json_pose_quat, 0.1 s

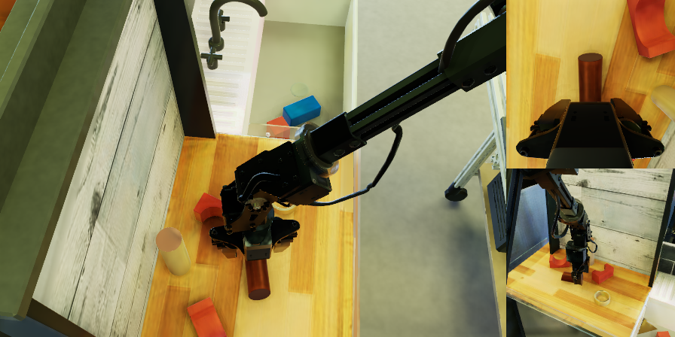R 358 108 123, 0 1 -100, 97 24 0, 45. Camera 332 314 683, 7 -49 -87, -99 -13 0
{"arm": {"position": [0.358, 0.108, 0.123], "rotation": [0.002, -0.617, -0.787, -0.003], "gripper": 0.045}}

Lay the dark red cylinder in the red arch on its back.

{"arm": {"position": [0.358, 0.108, 0.115], "rotation": [0.002, -0.618, -0.786, -0.002], "gripper": 0.046}}
